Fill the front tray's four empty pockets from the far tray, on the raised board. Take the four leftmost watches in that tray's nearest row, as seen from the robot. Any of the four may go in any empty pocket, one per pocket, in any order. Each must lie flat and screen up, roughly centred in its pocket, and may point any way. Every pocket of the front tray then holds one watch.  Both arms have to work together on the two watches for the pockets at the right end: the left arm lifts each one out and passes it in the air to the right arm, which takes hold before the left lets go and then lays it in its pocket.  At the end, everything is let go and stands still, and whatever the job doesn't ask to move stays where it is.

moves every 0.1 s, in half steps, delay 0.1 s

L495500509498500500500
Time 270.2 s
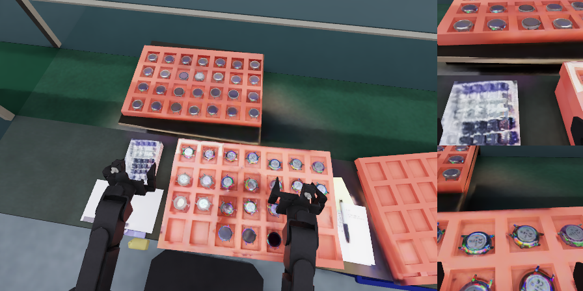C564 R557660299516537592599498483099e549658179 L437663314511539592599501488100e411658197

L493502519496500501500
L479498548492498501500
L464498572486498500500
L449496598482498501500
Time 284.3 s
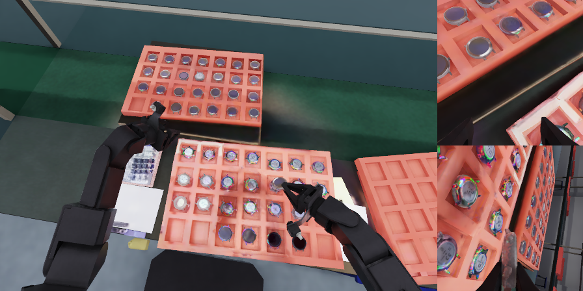C564 R549656293440542568479410537010e609613194 L459659345549563560579497439050e408645246

R585504441490556489500 L394534564491438507490
R583504442491554491500 L409534568491444505494
R583504442490554489500 L419524572492448503500
R585506441488554490500e511462448 L458532575494466503500
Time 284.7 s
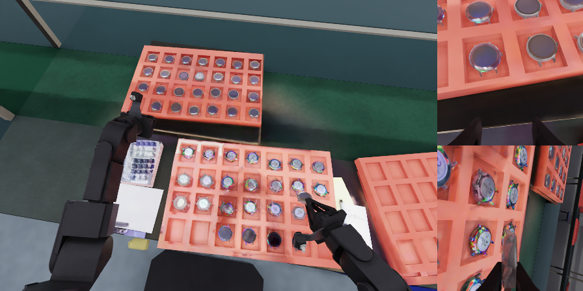C564 R568659281481552583494415552010e612608178 L435664360511569572599501484039e412643250

R583504446491554491500e506468457 L498548571494484499500
R573514461493544491500 L516552552492494499500
R559528475493534493500 L521548535490498501500
R538534495495520497500 L515538518492500503500
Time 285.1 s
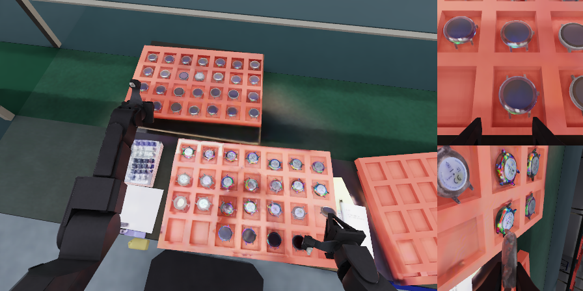C564 R580661274508556582506417556010e613605172 L435669372506569573600500492039e417637260

R521538507498510500500 L513524508
R519534507498506498500 L508514501
R517522508 L506508499
R515512504 L506504499
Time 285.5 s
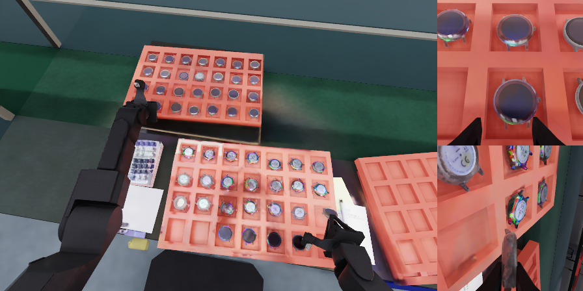C564 R583666274513557581509418556010e611609171 L436673374506571571600500492039e418635263

R510508503 L508502501
R510508499 L506500501
R510506501 L506500499
R510506499
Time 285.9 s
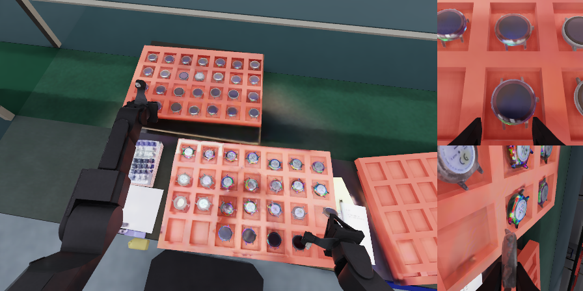C564 R583666274514557581509418556010e611609172 L436673374506571571600500492039e418635263

R510506501
R508506501
R506502501
hold
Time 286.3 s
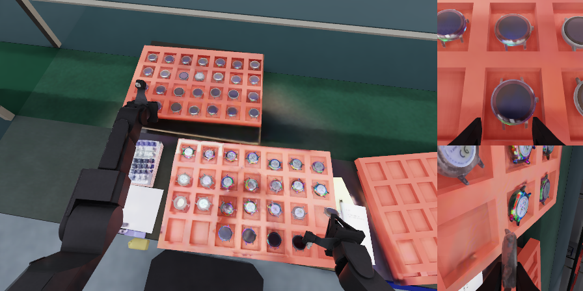C564 R585667275515557581509418556010e610610172 L436673374506571571600501492039e418635263

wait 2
R498504500 L504506501
R496506501 L508510503
R490514501500502500500 L508514503
R486518502500504500500 L507514505
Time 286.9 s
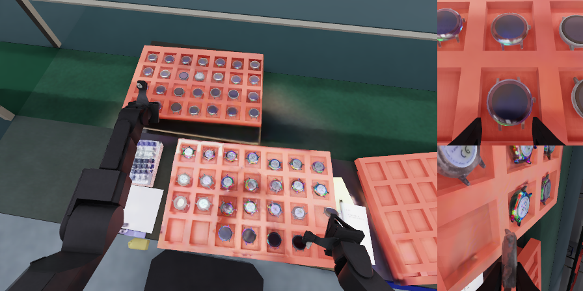C564 R584668275515557581509418556010e610610172 L437674374506570571600501491039e419635264

R488520502 L501516506
R492518501 L499520506
R500516500 L498516502498500500507
R500514500 L498510500498500500507
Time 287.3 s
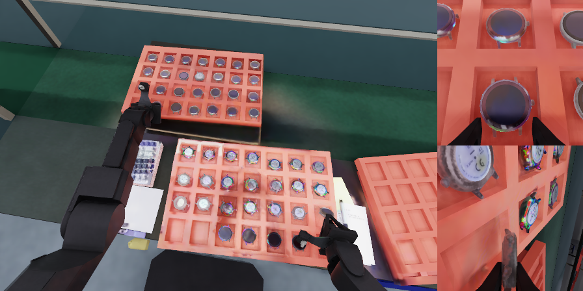C564 R583671275517557581510418556010e608614172 L438677375506570571600501491041e420633265

R500514500 L501502504
R500512500 L499502506
R498506500 L499502508
L502502512
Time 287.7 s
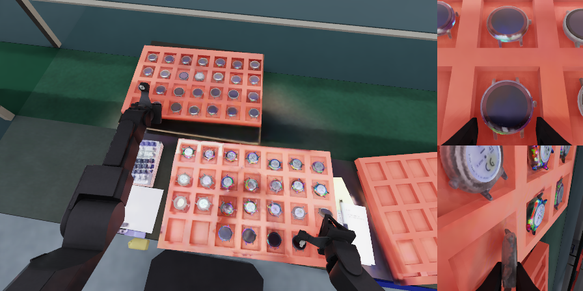C564 R583673275517557580510418556010e607615173 L438678376506570571600501492045e420632266

L502502514
L502502514
L502502512
L502502512
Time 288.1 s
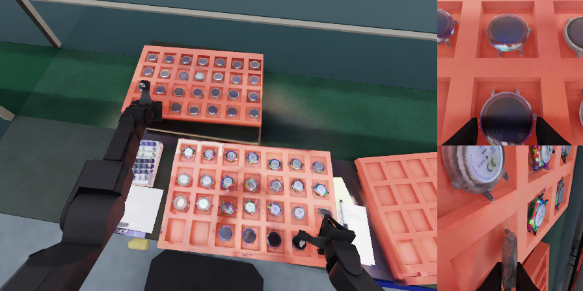C564 R583673275516557580510418556010e607615173 L438678379506570571600501492045e420629269

L501502510
L501502506
hold
hold
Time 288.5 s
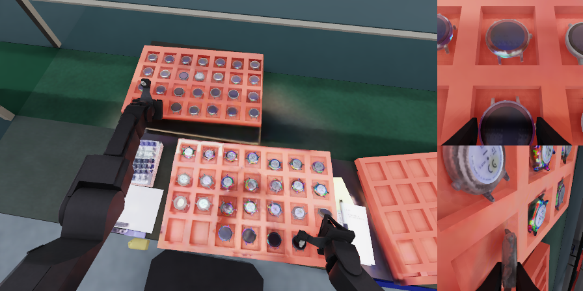C564 R583673275516557580510418556010e607615173 L438678380506570571600501492045e421627271

hold
hold
R500500500500500500514 L500502500500500498495
R500500500500500502511 L500502500500500498495
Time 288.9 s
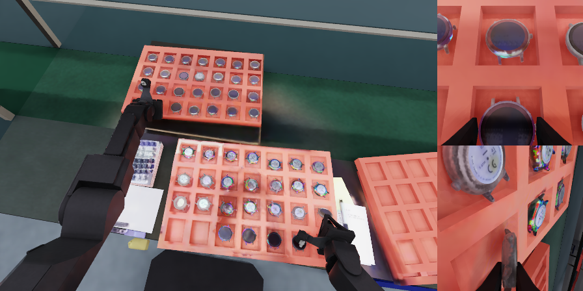C564 R583673275516557580510418556012e607615173 L438678380506570571600501491044e421627271

R500500500500500500507 L498502500500500500491
L498502500500500500495
R499502494 L496492501500498500495
R499502490 L492482501500500500495
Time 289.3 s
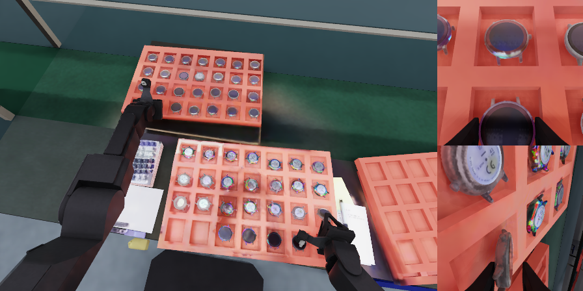C564 R583673275516557581510418556021e607615173 L438678380506570571600501491042e421627271

R497504482 L495458497500500500505
R499506478 L497436492
R498508472 L510450454508500499500
R498502474 L518472417508500499500
